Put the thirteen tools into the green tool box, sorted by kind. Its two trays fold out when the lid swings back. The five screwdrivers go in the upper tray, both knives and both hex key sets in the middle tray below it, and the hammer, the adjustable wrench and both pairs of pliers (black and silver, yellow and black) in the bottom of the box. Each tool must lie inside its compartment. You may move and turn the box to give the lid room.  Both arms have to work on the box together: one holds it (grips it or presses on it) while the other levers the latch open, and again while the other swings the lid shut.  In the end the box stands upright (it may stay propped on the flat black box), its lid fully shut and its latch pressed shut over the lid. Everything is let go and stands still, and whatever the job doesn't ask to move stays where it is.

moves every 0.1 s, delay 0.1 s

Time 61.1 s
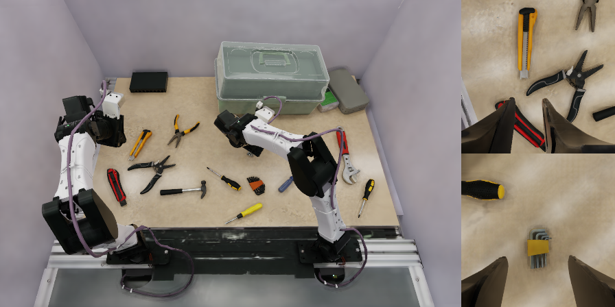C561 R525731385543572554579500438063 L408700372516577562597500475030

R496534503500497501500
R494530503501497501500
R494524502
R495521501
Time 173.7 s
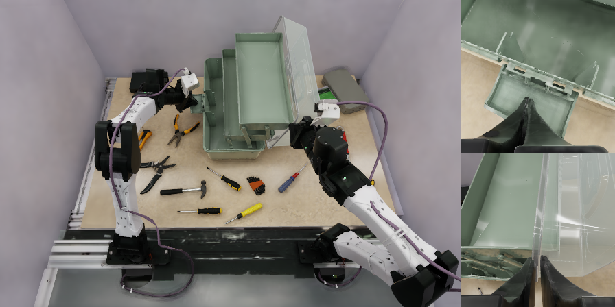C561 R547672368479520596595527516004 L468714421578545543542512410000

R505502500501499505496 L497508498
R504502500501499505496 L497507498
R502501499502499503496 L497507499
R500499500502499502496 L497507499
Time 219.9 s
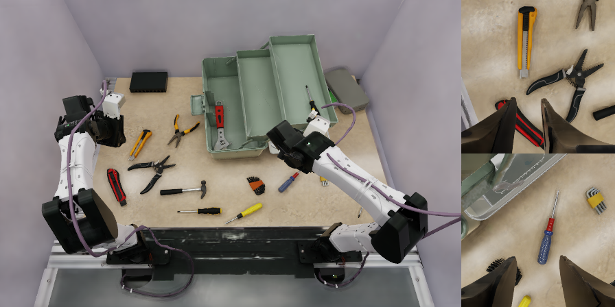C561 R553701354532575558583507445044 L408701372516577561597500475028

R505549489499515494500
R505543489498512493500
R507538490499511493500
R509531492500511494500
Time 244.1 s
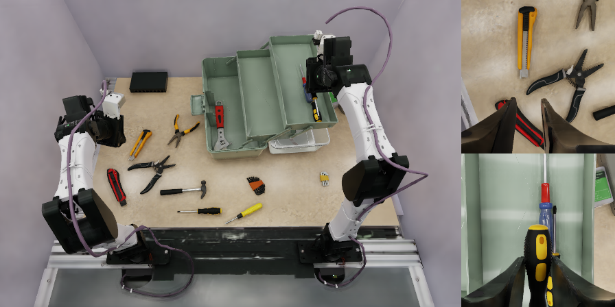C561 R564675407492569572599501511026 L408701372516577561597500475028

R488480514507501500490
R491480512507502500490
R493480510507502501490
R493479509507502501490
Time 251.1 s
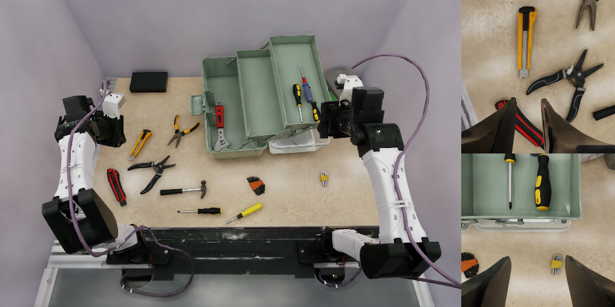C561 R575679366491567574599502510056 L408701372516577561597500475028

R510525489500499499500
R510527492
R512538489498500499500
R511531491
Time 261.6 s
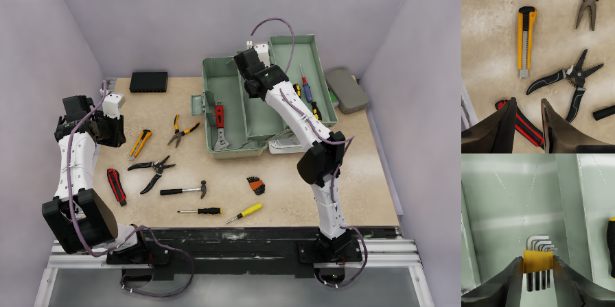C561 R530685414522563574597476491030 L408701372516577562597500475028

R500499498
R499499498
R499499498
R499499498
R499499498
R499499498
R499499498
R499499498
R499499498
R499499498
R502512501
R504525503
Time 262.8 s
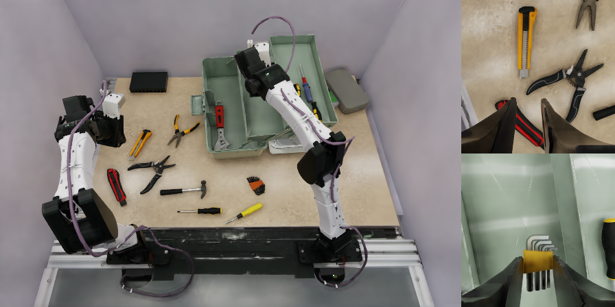C561 R531686413523563574596475492030 L408701372516577562597500475028

R503537506
R499540513503500502490
R496532516505500504490
R495523517506500504490
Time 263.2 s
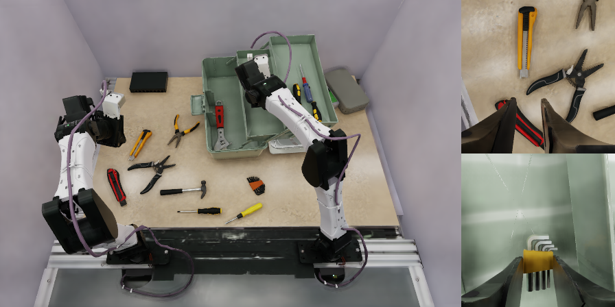C561 R532700411525566570595471493030 L408701372516577562597500475028

R495516516506500505490
R496507514506500504515
R497502512505500504515
R498498510504500503514
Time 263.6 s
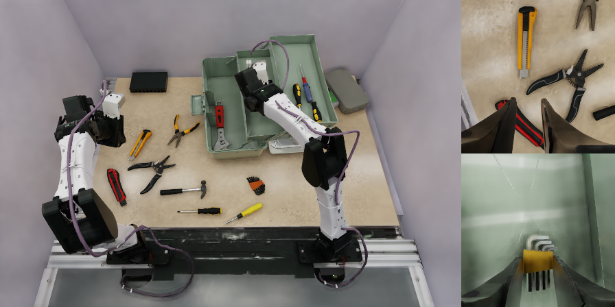C561 R531705413524564573596473492041 L408701372516577562597500475028

R499497508503500502500
R501479504
R501460502
R501442499
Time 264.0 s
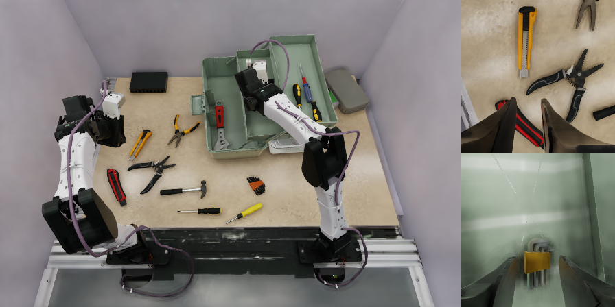C561 R531701414524564573596474492043 L408701372516577562597500475028

R501434496501499502500
R492458485497491500500
R482486476492483498500
R471510470488476497500
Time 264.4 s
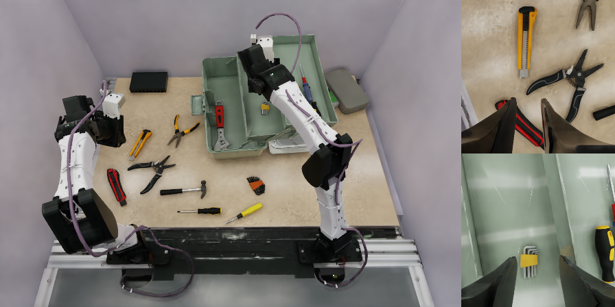C561 R531679413519559579597479493043 L408701372516577562597500475028

R463510468489472498500
R459503468492470501500
R460497469494469503500
R463496471496469505500
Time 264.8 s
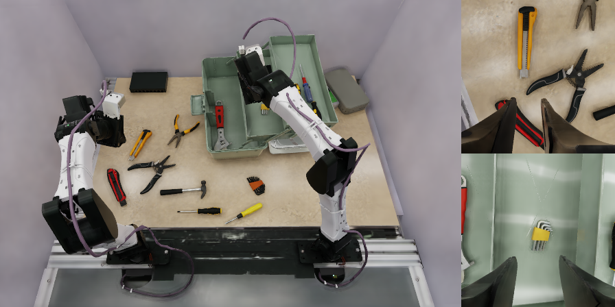C561 R522681402501567574595476520043 L408701372516577562597500475028

R462497473497469506500
R463501473497469506500
R462502473497468506500
R464504471497468506500
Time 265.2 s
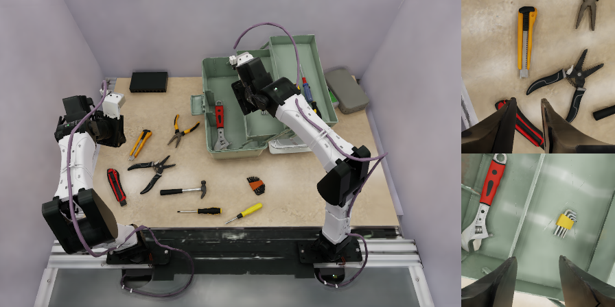C561 R516680393481570569588481544043 L408701372516577562597500475028

R464505469497468507500
R467506467497468507500
R469506467497468508500
R471507466497467508500
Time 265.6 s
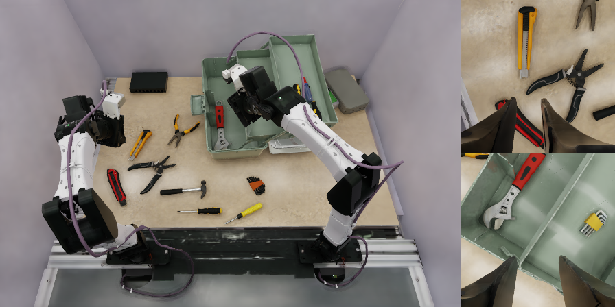C561 R511682382462572558574486566043 L408701372516577562597500475028

R472509465497467509500
R474512463497467509500
R476514461497467509500
R478516460497466510500
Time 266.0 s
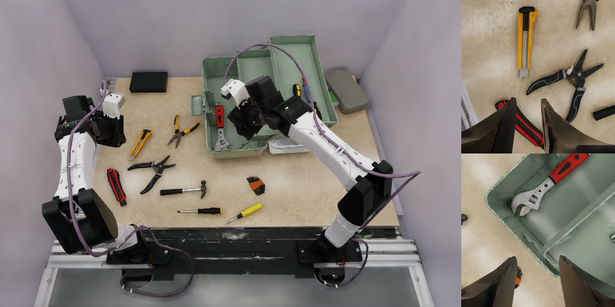C561 R509686371446573542555492583043 L408701372516577562597500475028

R480517459497466510500
R483518458497466511500
R484520457497466511500
R487521456497467512500
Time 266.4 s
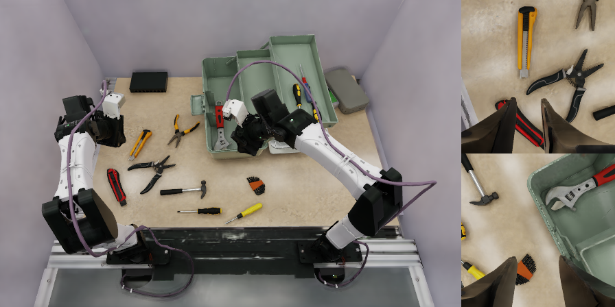C561 R507693358433571522530498595043 L408701372516577562597500475028

R490522457497468512500
R491516468497475511500
R494516470498476511500
R496518471498476512500
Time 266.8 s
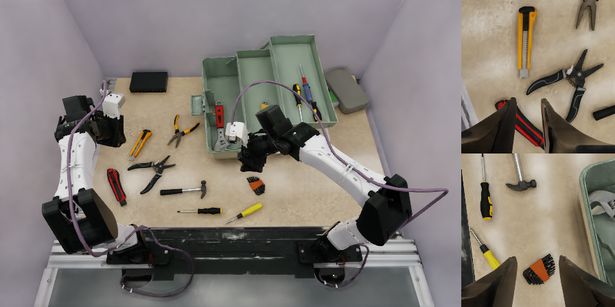C561 R508699347427568503507502600043 L408701372516577562597500475028

R498519472497478511500
R499521469497477511500
R500522468497477512500
R501522468497478511500
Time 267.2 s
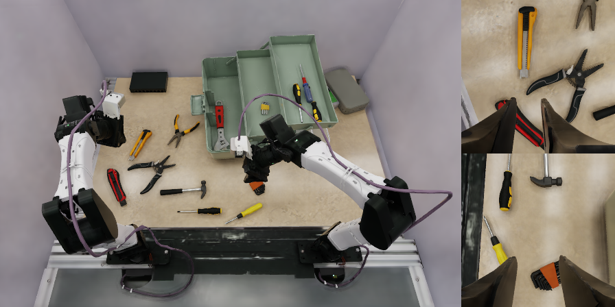C561 R510707339424565489489504599043 L408701372516577562597500475028

R503524467497478512500
R502523468498478512500
R504524467497479512500
R501516475497484511500
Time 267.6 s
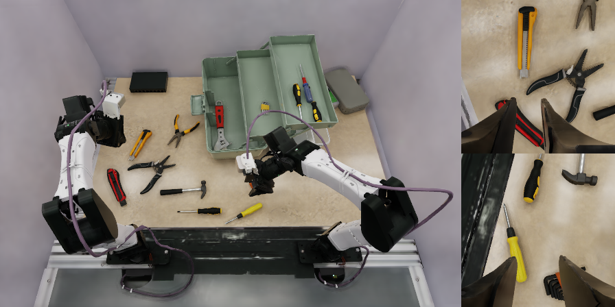C561 R514716330425561475471503596043 L408701372516577562597500475028

R499513479497486511500
R499511481497488510500
R499513481496488509500
R500513482495490508500
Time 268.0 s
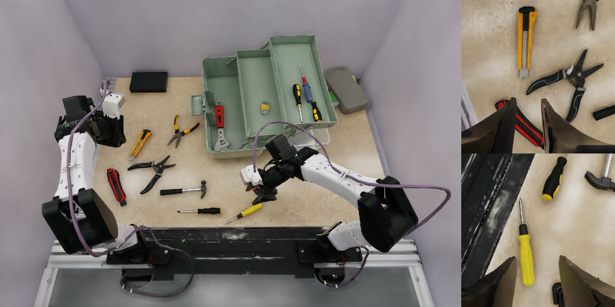C561 R516720325425559468461500592043 L408701372516577562597500475028

R499510485495491508500
R499511485493493507500
R498510486493493507500
R498510486492494506500
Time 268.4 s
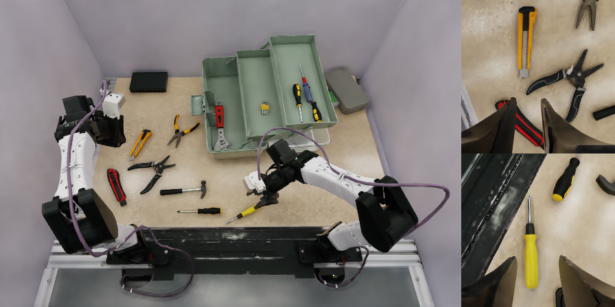C561 R516722323426557465455496589043 L408701372516577562597500475028

R498510486492494506500
R499510487491495505500
R498508488491496505500
R497506490491497504500
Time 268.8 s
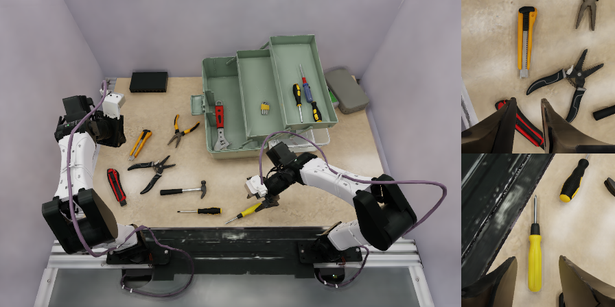C561 R517724322426556462451494587043 L408701372516577562597500475028

R497504490491498504500
R497503491491499504500
R497503491490499504500
R497503491490499504500
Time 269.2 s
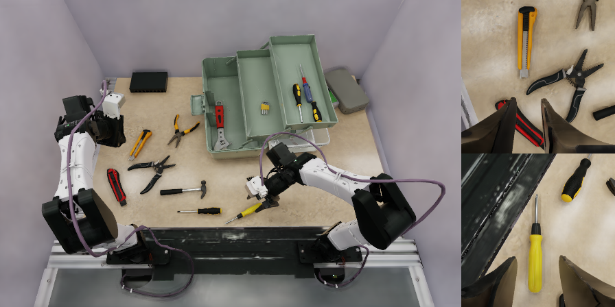C561 R517725321426556462451494587043 L408701372516577562597500475028

R497502492491499503500
R498500494494499503500
R498497496496499503500
R499497497
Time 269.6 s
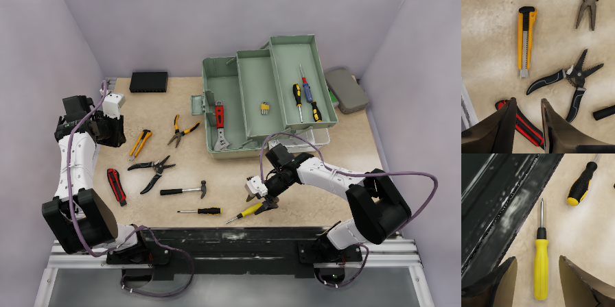C561 R516725320425551458450499587043 L408701372516577562597500475028

R500499498
hold
hold
hold
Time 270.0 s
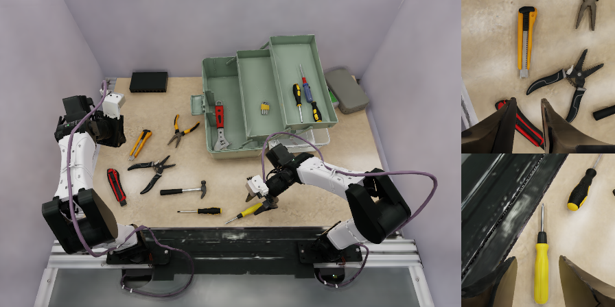C561 R516725319425549457450499586043 L408701372516577562597500475028

hold
hold
hold
hold
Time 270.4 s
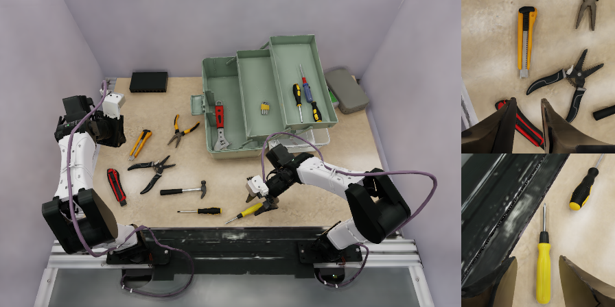C561 R516725319425549456450500586043 L408701372516577562597500475028

R500514506501502499500
R500528510501503499500
R500536510501503499500
R500537509502502500500
R498530509504501501500
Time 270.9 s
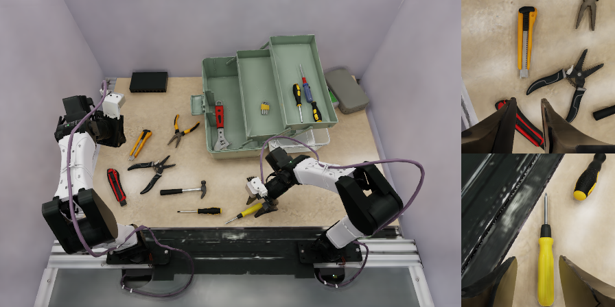C561 R517734319426550455451505587043 L408701372516577562597500475028

R496526510506501502500
R496521509506501502500
R497517508505501502500
R497510508505501502500
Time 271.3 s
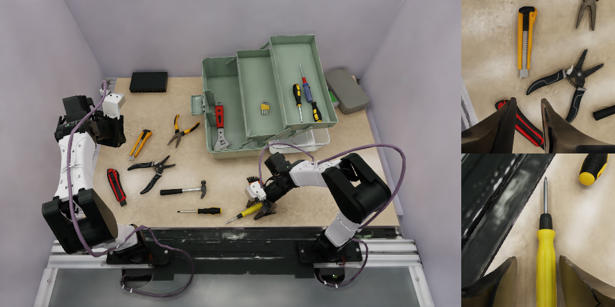C561 R517741320425549456451503587043 L408701372516577562597500475028

R498507507504501501500
R501506504503501499500
R502506503502501498500
R502506503502501498460
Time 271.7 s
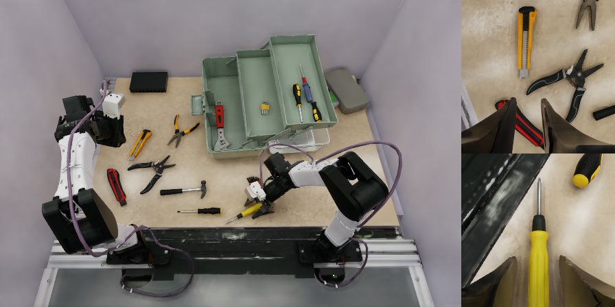C561 R516741321423548457451500587043 L408701372516577562597500475028

R502506502502501498460
R503506502502501497467
R503506501501501497482
R503506501501501497482
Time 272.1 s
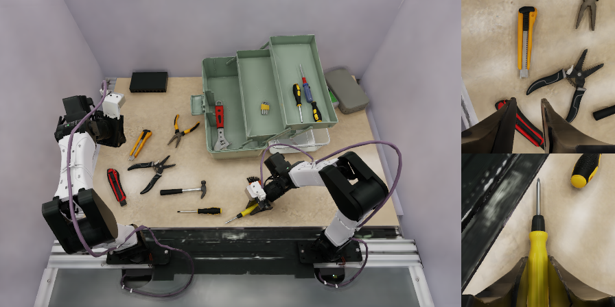C561 R515741322423547458452499587018 L408701372516577562597500475028

R503506501501500497482
R504485501502501497490
R504465502502502497490
R504445510501509497490
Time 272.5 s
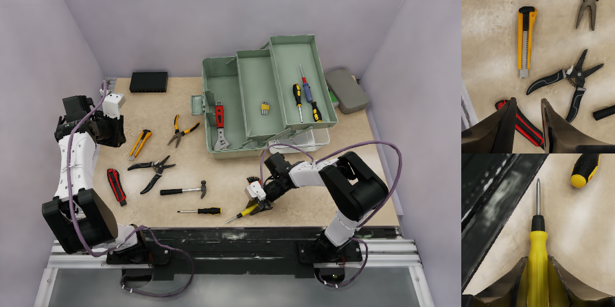C561 R517741321424550458452501588018 L408701372516577562597500475028

R499427519501516499490
R497421529500523501490
R499424530497526500490
R502430533495528500490
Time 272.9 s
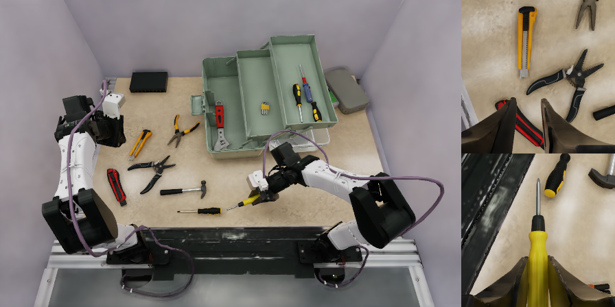C561 R517721328418551474468496595018 L408701372516577562597500475028

R504433536495529500490
R506434539496529501490
R508434542498529501490
R510435546499529502490
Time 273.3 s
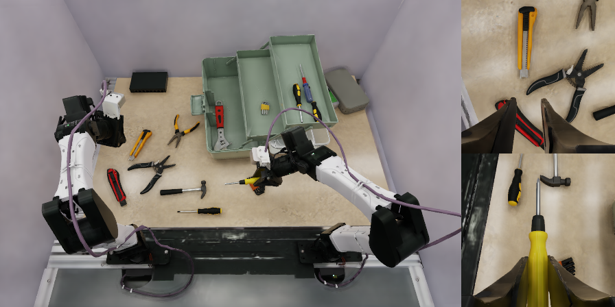C561 R518705340415552496495499600018 L408701372516577562597500475028

R512436548500529502490
R514439550501529502490
R516442552502528502490
R516451550502526502490
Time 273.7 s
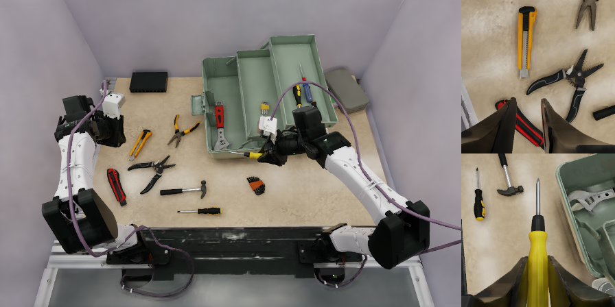C561 R522689356417552521523498597018 L408701372516577562597500475028

R516459547501523502490
R515464542501521502490
R514463542503520502490
R514462543504519503490
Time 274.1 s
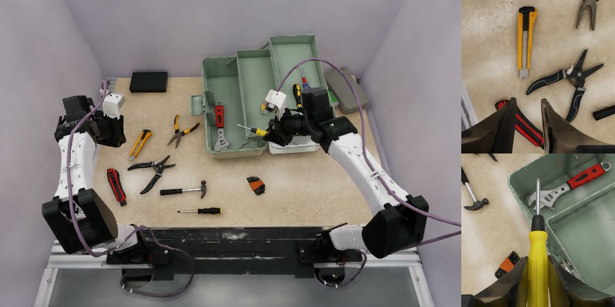C561 R527683369424554538544500590018 L408701372516577562597500475028

R515461544505519503490
R517463546506519503490
R518464546506519503490
R518464546506519503490
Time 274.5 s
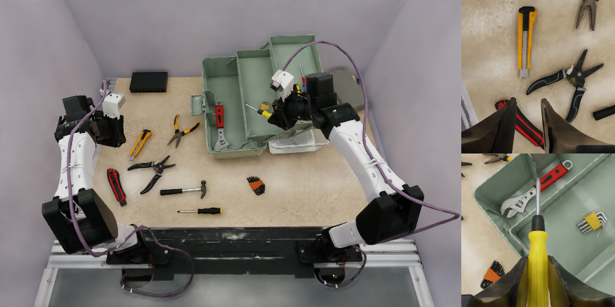C561 R532678382433554551560499580018 L408701372516577562597500475028

R513467534507514503490
R513467535508514503490
R515467536508515503490
R517464545509517504490
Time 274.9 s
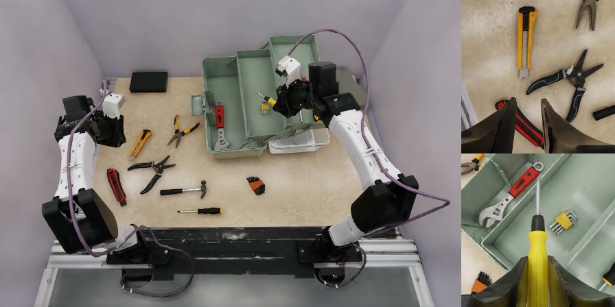C561 R536676391441554559570499571018 L408701372516577562597500475028

R514466538509514504490
R515468538509514504490
R516466540510515504490
R519462548512517504490
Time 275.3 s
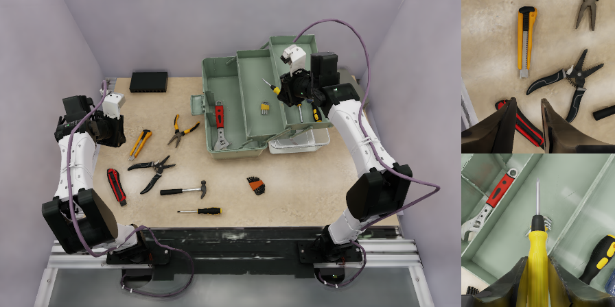C561 R541675402449555567580500560018 L408701372516577562597500475028

R516464539511514503490
R517466539511515503490
R518467540511515504490
R521465546512517504490
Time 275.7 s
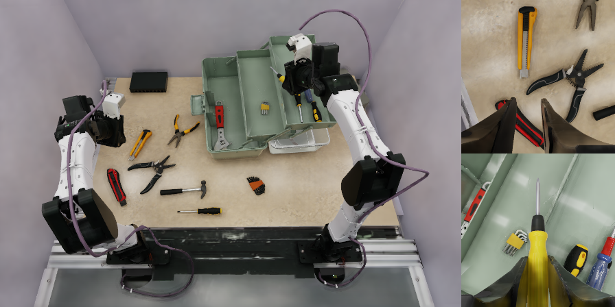C561 R546674412459553574587499549018 L408701372516577562597500475028

R518468539512514504490
R519470539512515504490
R520469539512515504490
R521465544513516504490
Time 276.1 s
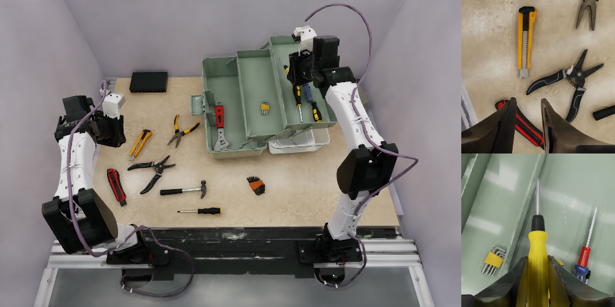C561 R551675423469553579593500537018 L408701372516577562597500475028

R519466538513514504490
R518469532512513504490
R515470527511512503490
R513467527512511503490
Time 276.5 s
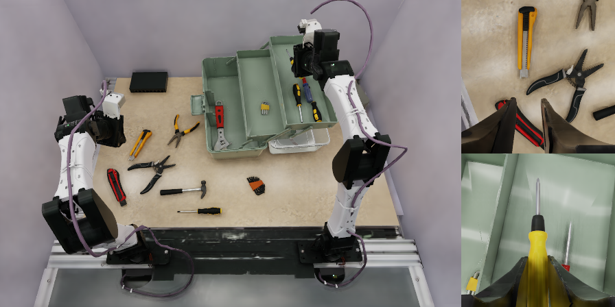C561 R557676432478551583597500525018 L408701372516577562597500475028

R512467524512509503490
R511470519511508503490
R510470516511507503490
R508468516511506502490
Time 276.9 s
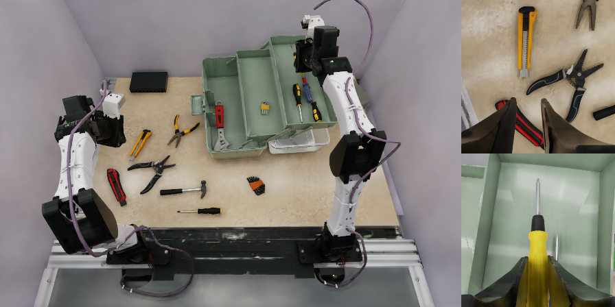C561 R560677437484550585598501518018 L408701372516577562597500475028

R507467516511506502490
R506466516511506502490
R507469514510506502490
R506471510510504502490
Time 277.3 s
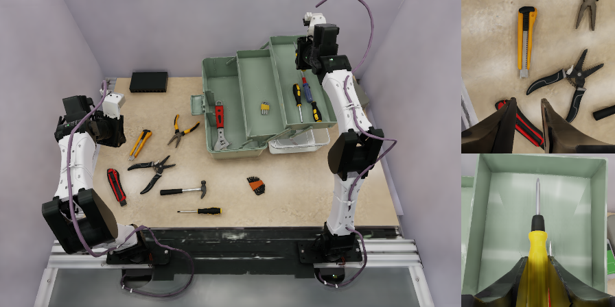C561 R561676440487548587599501514018 L408701372516577562597500475028

R505472507509503502490
R503471505509502502490
R502471505509502502490
R501471505509502502490
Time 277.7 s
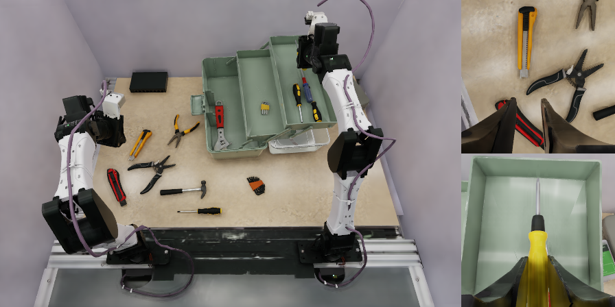C561 R562676441488548587599501513018 L408701372516577562597500475028

R501471505509502501490
R501472505509501501490
R500474505508501501490
R500481503506500501490
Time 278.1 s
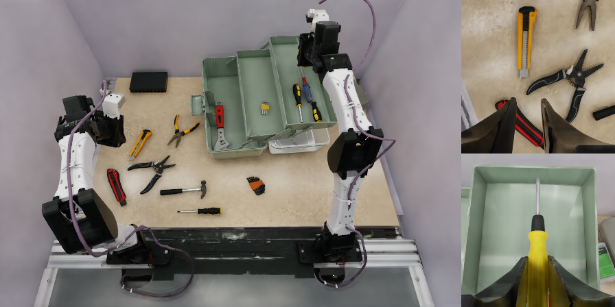C561 R562672442489544589599501512018 L408701372516577562597500475028

R500488501503500500490
R500494499
R500498498
R500500498
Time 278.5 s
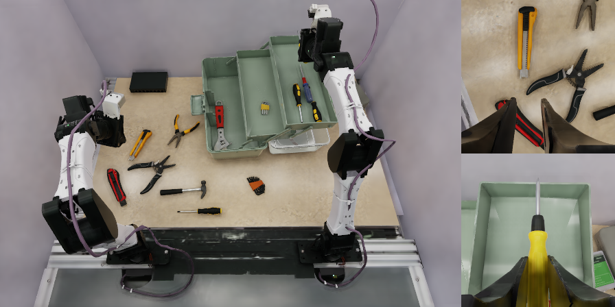C561 R562668443489541591599502511018 L408701372516577562597500475028

R500502498
R500502498
R500502498
R500502498
R500502498
R500501498
hold
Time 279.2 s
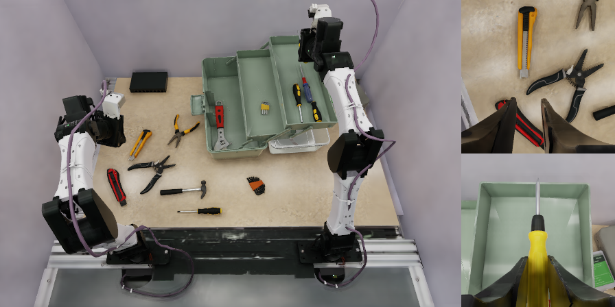C561 R562669442489541590599502511018 L408701372516577562597500475028

hold
hold
hold
hold
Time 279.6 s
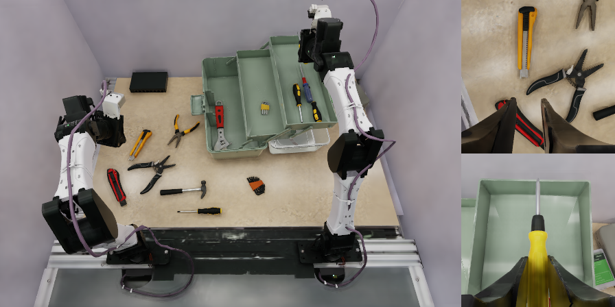C561 R562669442489542590599502511018 L408701372516577562597500475028

R502511501
R504524502501501500490
R504538504
R503543506
R502527508505500501490
R501512508507500501490
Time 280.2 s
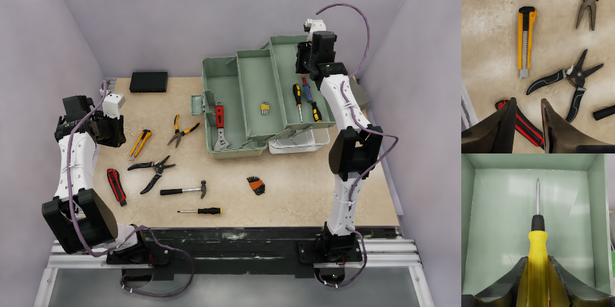C561 R563687442490548587599502511018 L408701372516577562597500475028

R501501507509500501490
R501496505507500501515
R501496502505500500515
R501495500503500500514
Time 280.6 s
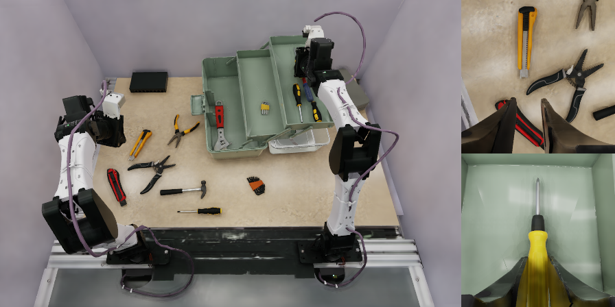C561 R562687444490543590599502511030 L408701372516577562597500475028

R501496499
R502478496
R502459494
R500442489
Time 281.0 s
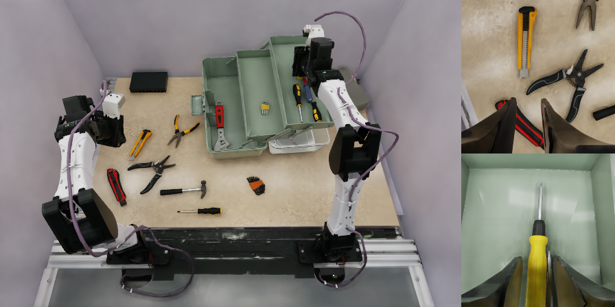C561 R562684444490543590599502511032 L408701372516577562597500475028

R499434485
R492458473498500499507
R484481463494499499507
R476497456492498498506
